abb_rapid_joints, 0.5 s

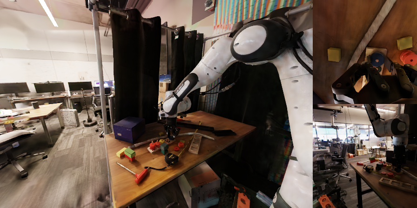R joints -8 19 1 -123 0 140 -95, 567 -70 29, -2 0 -100, -100 5 2, 36. Camera 135 471 457, 71 -66 -24, -69 -72 -3
MoveAbsJ [-8.2,18.6,1.0,-122.5,0.4,140.5,-95.4], vmax, fine, tool0;
g_MoveTo 35.6;

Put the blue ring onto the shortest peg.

MoveAbsJ [-8.2,18.7,1.0,-122.8,0.4,141.6,-95.4], vmax, fine, tool0;
g_MoveTo 0.0;
